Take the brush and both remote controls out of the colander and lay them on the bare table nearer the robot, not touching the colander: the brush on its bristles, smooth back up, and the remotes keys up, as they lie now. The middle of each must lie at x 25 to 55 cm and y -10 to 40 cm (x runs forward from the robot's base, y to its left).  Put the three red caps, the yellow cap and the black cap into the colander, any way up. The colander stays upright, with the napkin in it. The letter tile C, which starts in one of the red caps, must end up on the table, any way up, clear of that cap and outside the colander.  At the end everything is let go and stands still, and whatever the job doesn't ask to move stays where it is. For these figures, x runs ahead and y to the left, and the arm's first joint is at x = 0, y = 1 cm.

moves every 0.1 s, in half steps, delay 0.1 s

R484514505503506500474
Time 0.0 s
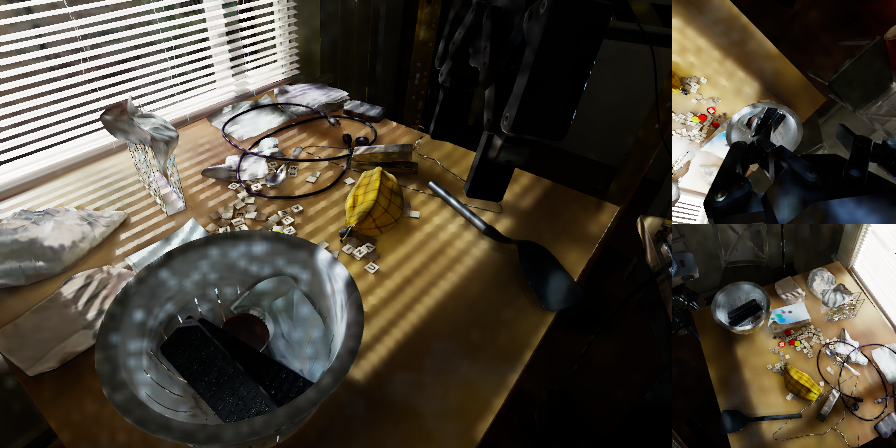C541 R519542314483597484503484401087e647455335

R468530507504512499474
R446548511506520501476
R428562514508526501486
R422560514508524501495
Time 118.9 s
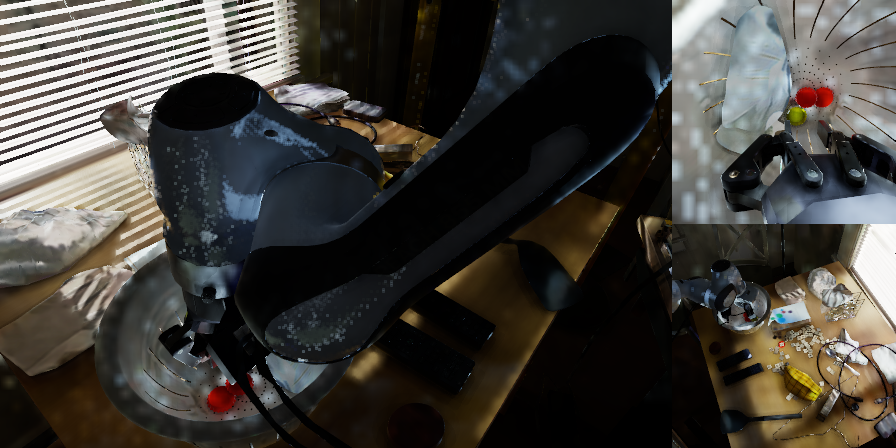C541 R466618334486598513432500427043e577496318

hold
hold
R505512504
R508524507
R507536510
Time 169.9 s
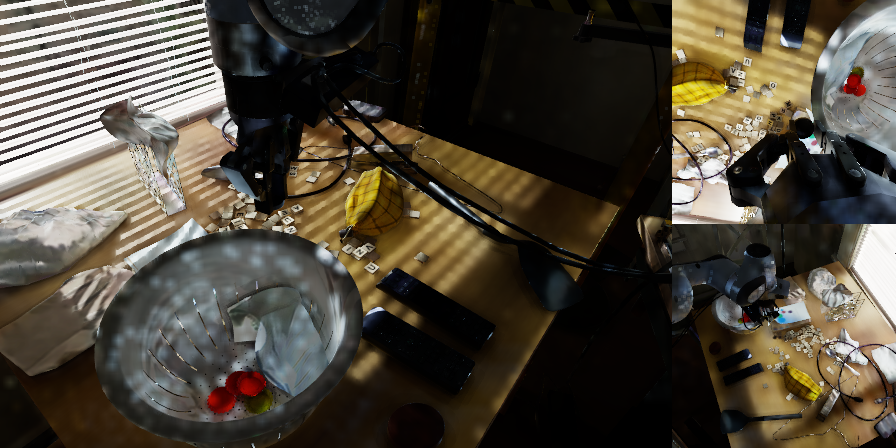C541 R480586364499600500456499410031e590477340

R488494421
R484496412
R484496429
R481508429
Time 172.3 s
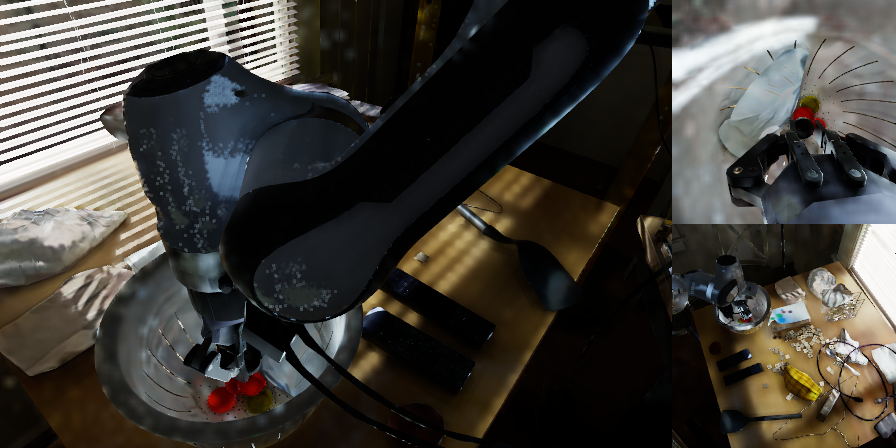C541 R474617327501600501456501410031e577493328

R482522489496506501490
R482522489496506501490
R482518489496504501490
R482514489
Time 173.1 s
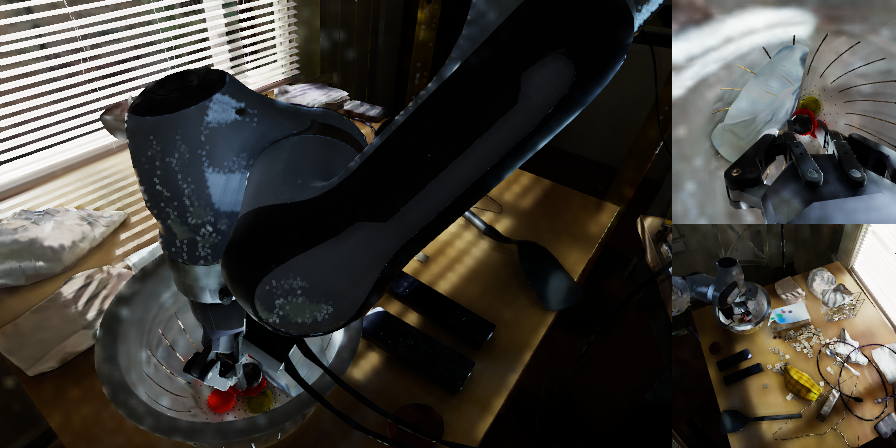C541 R473620327501600501456501410041e576494327

R490508493
R494506499
hold
hold
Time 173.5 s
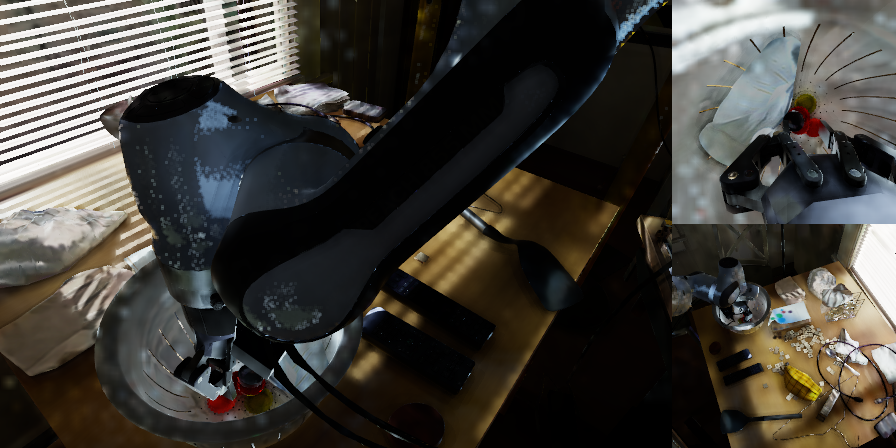C541 R472621326500600500454500411047e575496328

R503496500
R505496496
R505496496
R506498498
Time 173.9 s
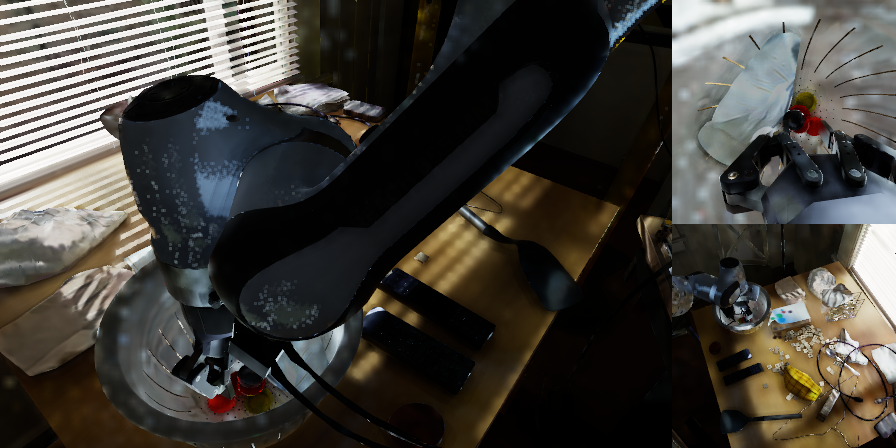C541 R471621326500600499454499411047e575497328

R506496501
R506496501
R506496501
R506496501
R506496501
R504496502
R504496502
R503496500
R503498500
hold
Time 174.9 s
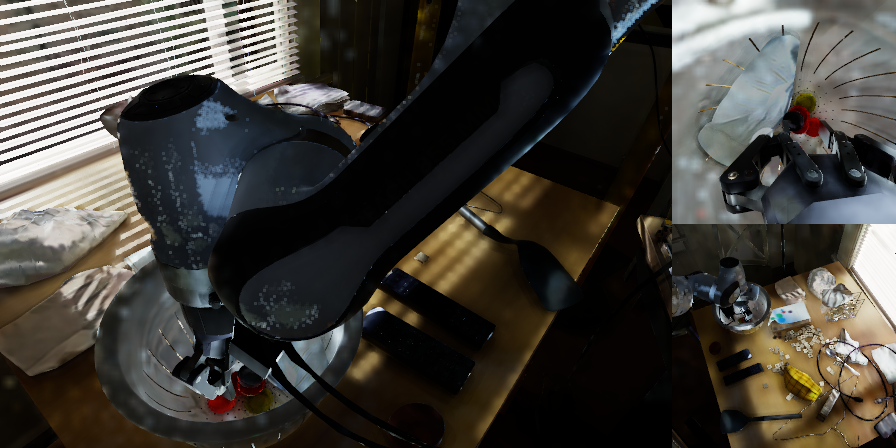C541 R471621326500600499454499411047e575496328

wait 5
R503474500
R501448502
R503412500
R504384502
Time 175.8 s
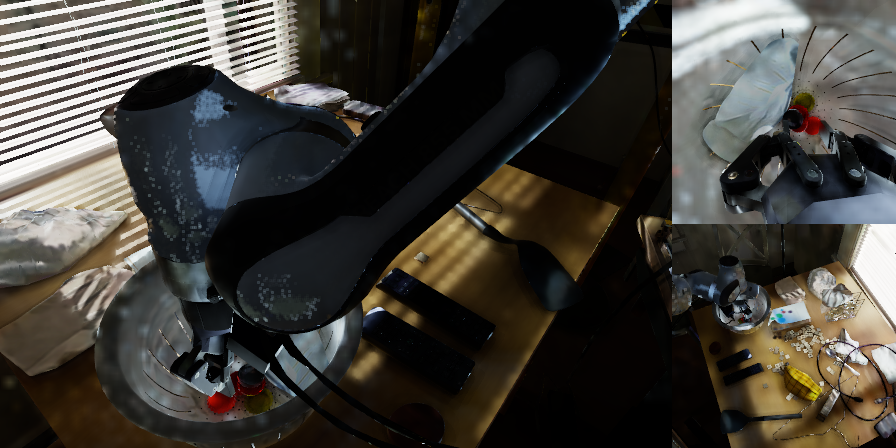C541 R471618326500600499454499411047e576494328

R513370500
R518366501
R532366499503500500540
R540366500504500499540
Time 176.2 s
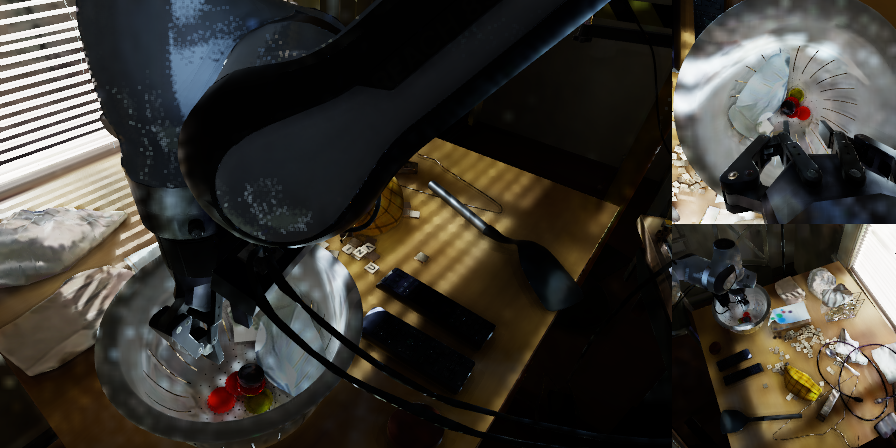C541 R472599325500600498454498411048e582486329

R556366498504500499538
R566362495504500499529
R577362492504500499521
R584364492506502501512
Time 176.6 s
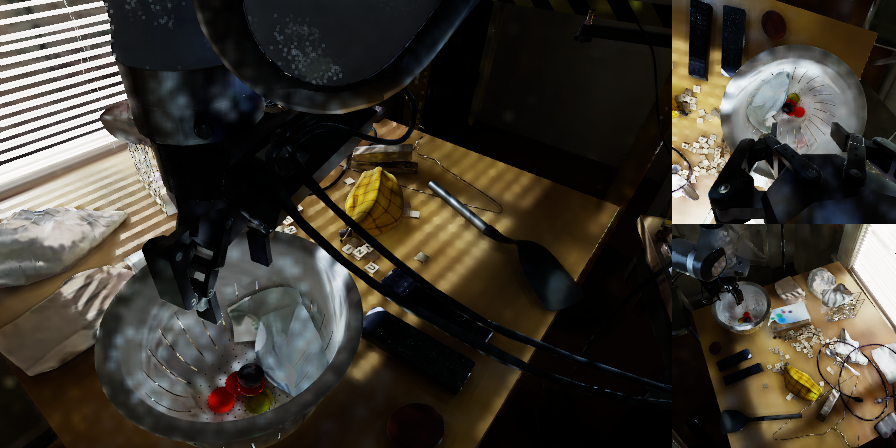C541 R478578323501600497455498411080e592475330

R582374493
R578384494
R566408498
R553426500
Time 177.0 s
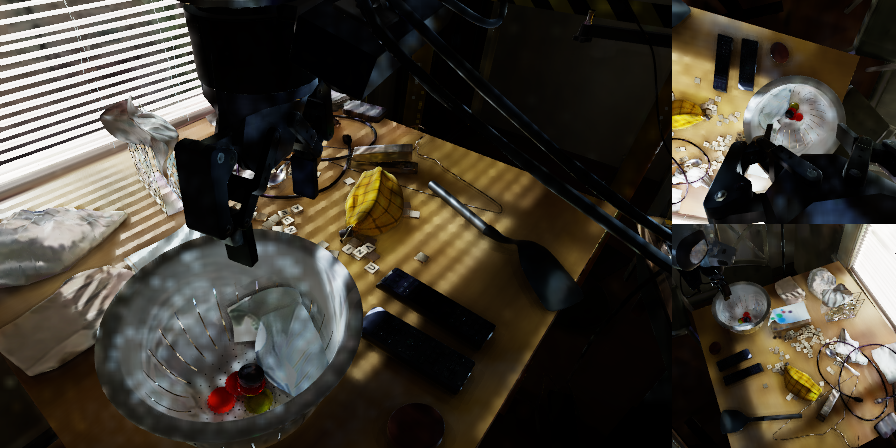C541 R490559321501600497455498411088e605465331

R531458504
R514482505
R502498506
R495506506506502501500
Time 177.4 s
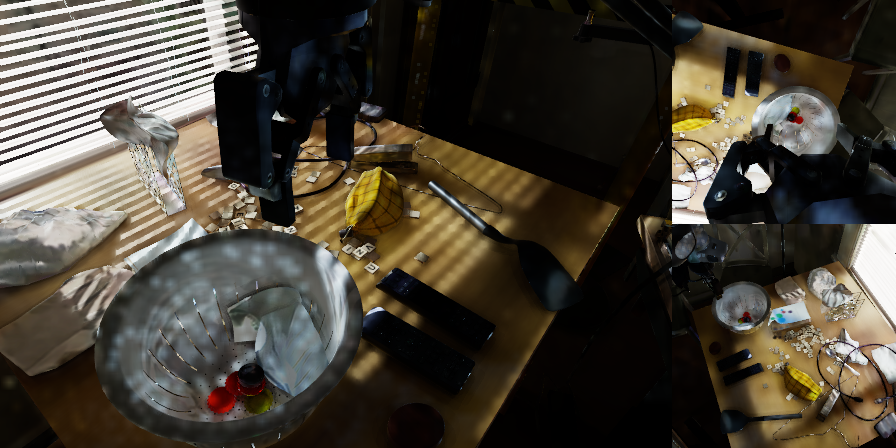C541 R496551320501600497455498411088e613462333

R491504504506502501500
R489502506507502502500
R488500504
R488500501
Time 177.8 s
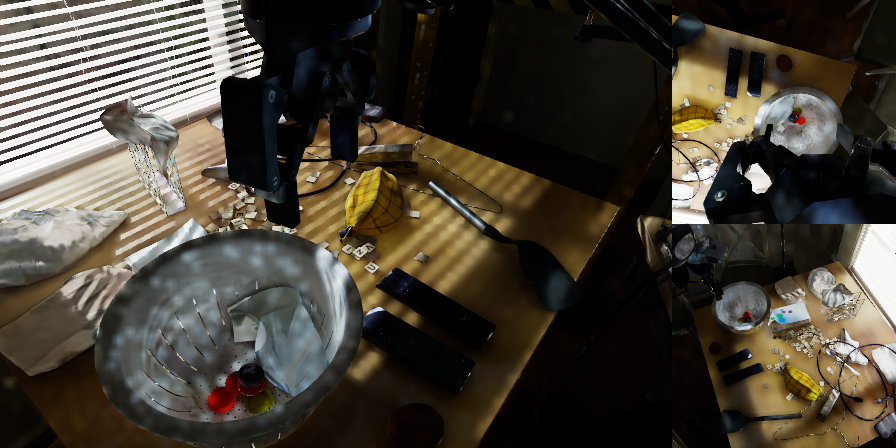C541 R496551321502600499455500411088e613461333

R487500500
R487500500
R487500500
R490500500
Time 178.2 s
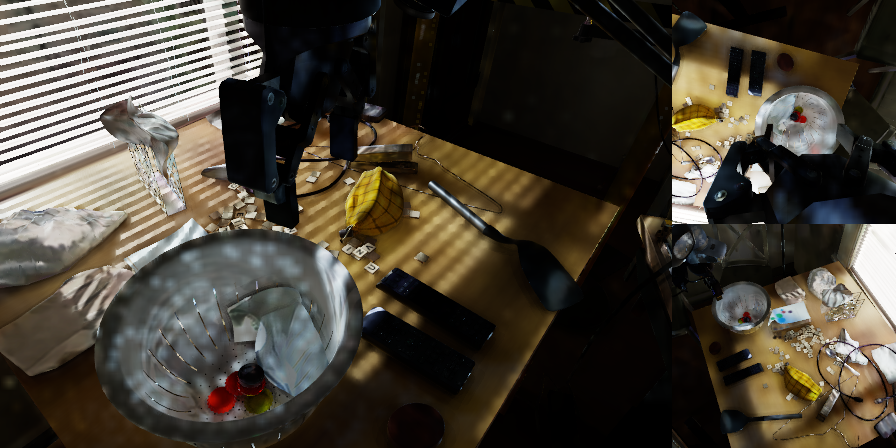C541 R496551321501600500454501411088e613461333

R492500499
R493500500
R496502501
hold
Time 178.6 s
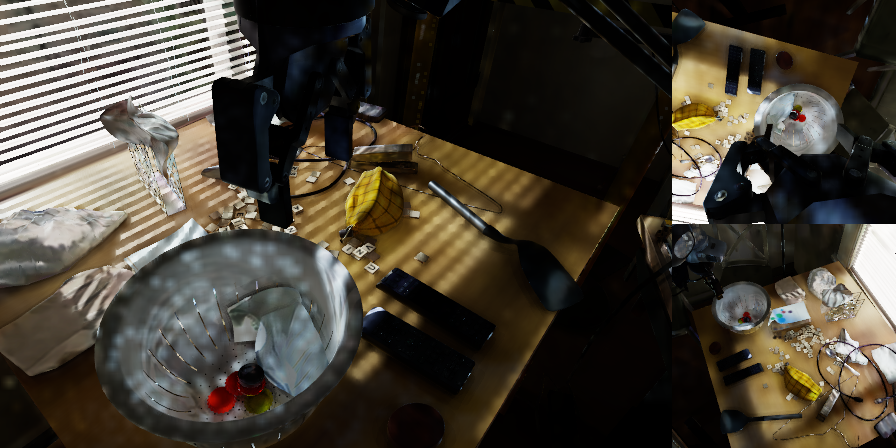C541 R495551321500600500454500411088e612462332

hold
hold
hold
hold
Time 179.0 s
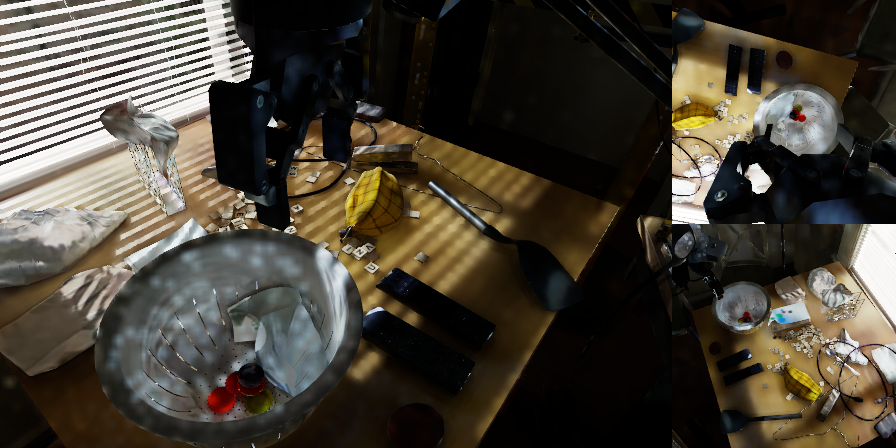C541 R495551321501600500454500411088e612462332

hold
hold
hold
hold
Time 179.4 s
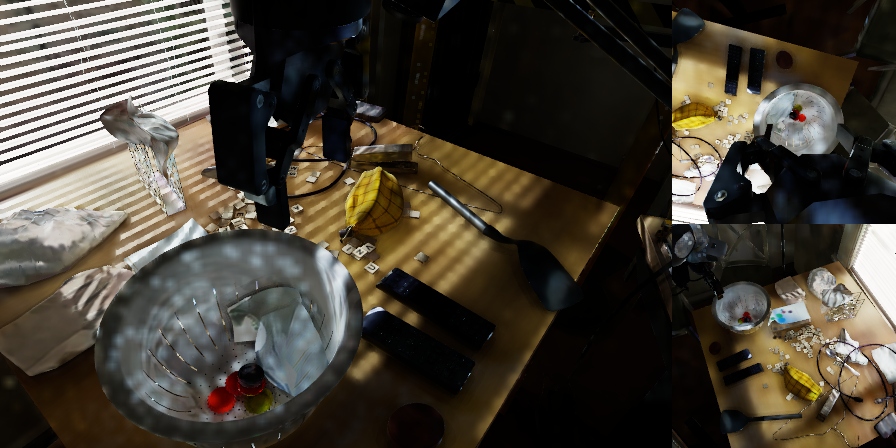C541 R495551321501600500454500411088e612462332

hold
hold
hold
hold
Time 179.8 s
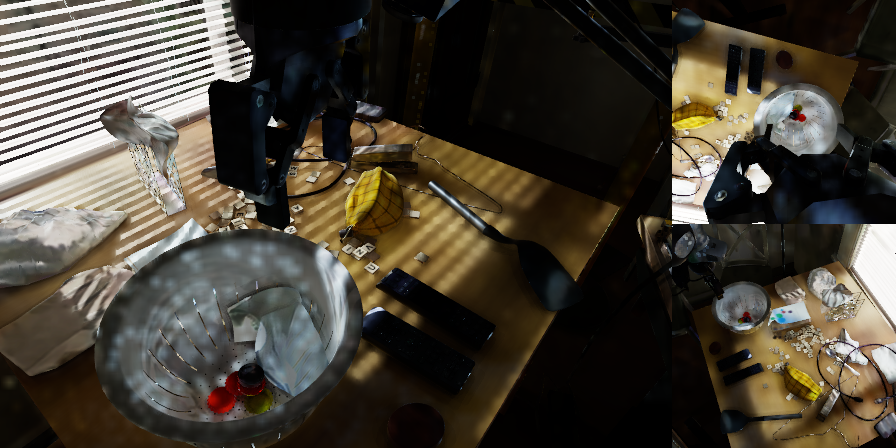C541 R495551321501600500454500411088e612462332

hold
hold
